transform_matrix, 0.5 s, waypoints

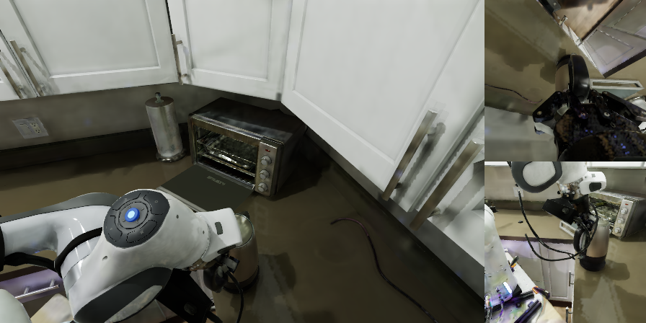R 320 -225 212, 41 -3 -91, 8 100 1, 34. Camera 78 -391 726, 72 32 -61, 40 -91 0
matrix: -0.908 0.084 0.410 0.320 0.079 0.996 -0.028 -0.225 -0.410 0.007 -0.912 0.212; gripper: 0.034

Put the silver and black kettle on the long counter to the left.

matrix: -0.912 0.037 0.408 0.441 0.035 0.999 -0.013 -0.088 -0.408 0.003 -0.913 0.272; gripper: 0.000
